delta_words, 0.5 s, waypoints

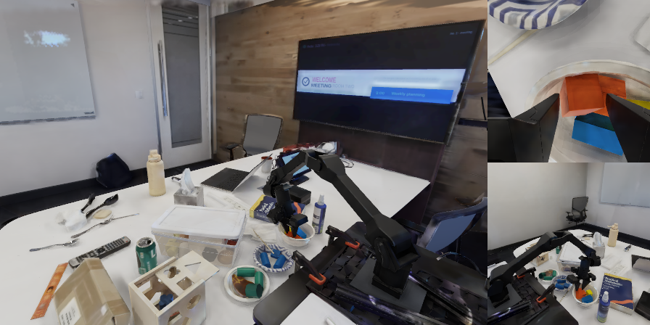R 215 587 839, 26 95 -19, -44 29 85, 40. Camera 649, 1 33 95, 100 -3 0

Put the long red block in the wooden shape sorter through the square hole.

R right 1 down 2 near 1 tipaway 0 close 20
